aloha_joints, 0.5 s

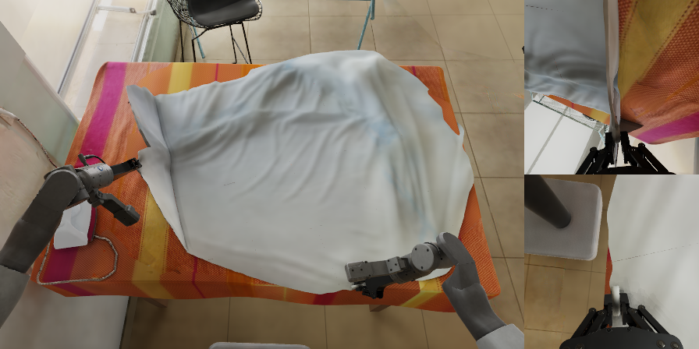R joints 118 81 -129 -103 31 4 72, 325 -288 14, -7 46 -88, 99 16 0, 9. L joints -121 59 116 -83 19 -34 -45, 600 315 180, 62 -18 -77, -26 87 -41, 9. Camera 130 -58 1013, 47 3 -88, 2 -100 -3
[-2.117, 1.036, 2.027, -1.443, 0.324, -0.587, -0.781, 0.13, 2.051, 1.407, -2.258, -1.801, 0.535, 0.068, 1.261, 0.13]

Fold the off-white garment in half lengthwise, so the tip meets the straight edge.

[-2.029, 1.264, 2.048, -1.416, 0.455, -0.663, -0.459, 0.00, 2.051, 1.407, -2.258, -1.801, 0.535, 0.068, 1.261, 0.00]
